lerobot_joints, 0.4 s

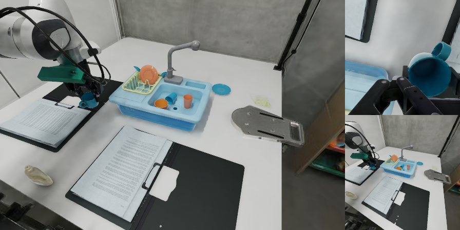R joints 9 37 3 -114 -3 153 -1, 603 137 131, 5 3 -100, -28 96 1, 57. Camera 223 -369 559, 67 29 -69, 39 -92 0
{"j1.pos": 9.5, "j2.pos": 36.8, "j3.pos": 2.7, "j4.pos": -114.0, "j5.pos": -3.2, "j6.pos": 153.1, "j7.pos": -0.5, "grip.pos": 65}

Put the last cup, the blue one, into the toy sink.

{"j1.pos": 4.3, "j2.pos": 36.7, "j3.pos": 1.4, "j4.pos": -110.0, "j5.pos": -2.1, "j6.pos": 148.8, "j7.pos": -3.9, "grip.pos": 20}
